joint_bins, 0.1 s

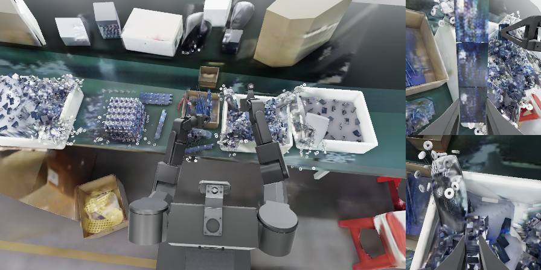R joints -49 12 26 -63 -30 -9 66, 667 -165 197, 60 16 -78, 15 -99 -8, 12. L joints 29 0 -10 87 45 1 -67, 551 34 215, 54 -69 -48, -39 -71 58, 25. Camera -105 33 1291, 46 1 -89, 6 -100 1

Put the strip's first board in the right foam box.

121 124 129 151 132 126 117 0 128 128 128 128 128 128 128 0
